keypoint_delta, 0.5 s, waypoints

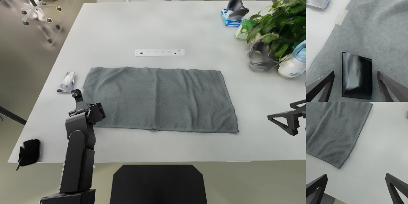R 414 395 187, -24 82 52, 91 0 42, 99. L -274 538 257, -23 76 60, 93 0 36, 74. Base. Camera 557, -1 87 49, 100 1 0

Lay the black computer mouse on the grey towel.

R500500500500500501500500501 L501501500506497504497499502 B500500500
